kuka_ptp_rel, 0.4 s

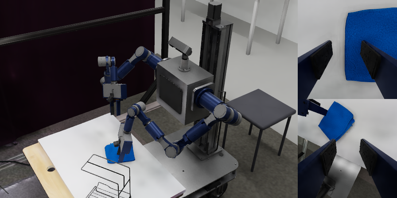R joints -47 74 82 -129 67 133 41, 402 -188 164, 23 41 -88, 36 -88 -31, 40. L joints -129 -110 149 -87 -16 112 -46, 501 36 46, 23 -9 -97, -37 -93 0, 47. Torso joints 277. Base. Head 0 48. Camera 1138 1318 1402, -45 -69 -56, -84 54 0

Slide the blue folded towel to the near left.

L: PTP_REL {A1 0.58, A2 0.09, A3 0.11, A4 0.25, A5 0.34, A6 -0.87, A7 -0.04}
L: GRIP(46.2)
